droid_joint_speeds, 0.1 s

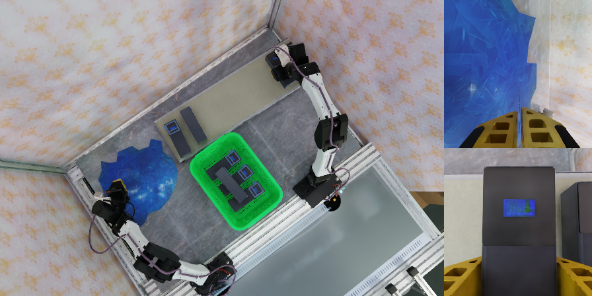R joints -25 117 100 -46 -7 -15, 459 -500 120, 45 -8 -89, -16 -99 0, 55. L joints 18 127 82 2 36 -64, 556 348 53, 72 -41 -56, 50 -24 83, 1. Camera 241 35 1424, 10 -9 -99, -66 -75 0

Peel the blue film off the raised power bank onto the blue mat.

[0.01, 0.01, 0.02, -0.02, 0.02, 0.01, 0.86, 0.00, 0.00, -0.01, 0.01, 0.01, -0.01, 1.00]
